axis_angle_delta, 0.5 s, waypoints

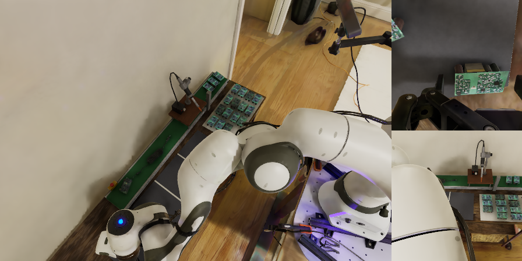R 519 544 21, -4 28 -96, -96 24 11, 88. Camera 311 430 993, 27 -43 -86, -85 -53 0

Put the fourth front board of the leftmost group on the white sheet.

position: 0.0 0.0 0.1; rotation: -0.65 0.01 0.76 0.1; gripper: 4.8
